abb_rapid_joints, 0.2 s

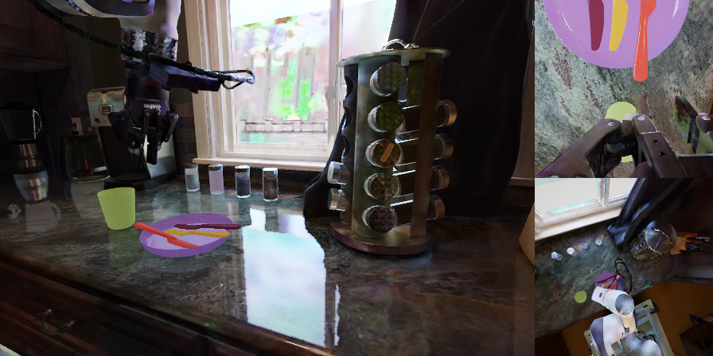R joints 9 -28 -10 -162 12 135 -98, 349 43 172, 1 23 -97, -100 2 0, 24. Camera -36 -393 252, 88 41 -23, 42 -91 -3
MoveAbsJ [8.9,-27.8,-9.5,-161.9,12.4,135.1,-97.8], vmax, fine, tool0;
g_MoveTo 23.9;

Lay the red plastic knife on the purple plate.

MoveAbsJ [8.9,-28.0,-9.6,-161.6,12.5,134.8,-97.9], vmax, fine, tool0;
